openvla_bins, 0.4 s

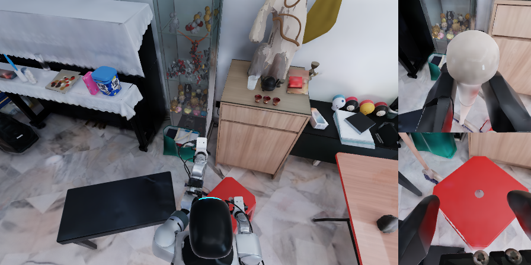R 196 403 1121, -7 -18 98, 100 -8 5, 69. L 8 58 1040, 2 -46 89, 100 3 -1, 20. Camera 1797, 0 -64 -77

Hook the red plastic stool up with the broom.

123 113 127 135 124 122 255 134 131 126 128 129 127 1
